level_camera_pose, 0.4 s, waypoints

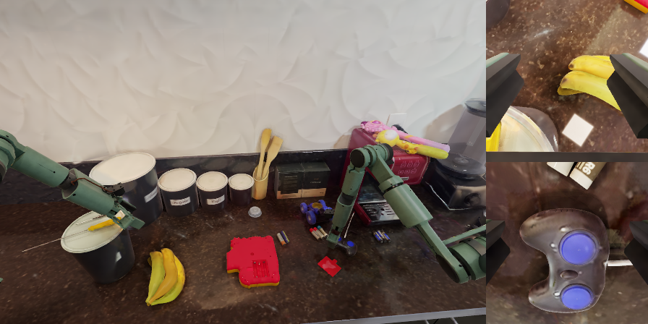R 317 667 554, -1 100 0, 59 1 81, 74. L -307 467 468, 40 86 32, 62 0 -78, 57. Base. Camera 690, -1 53 85, 100 1 0
R579667388499600500559501581074 L423617367540586532562500422057 B500500500

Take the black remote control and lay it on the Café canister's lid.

R579670389499600500559501581033 L423617367540586532562500422058
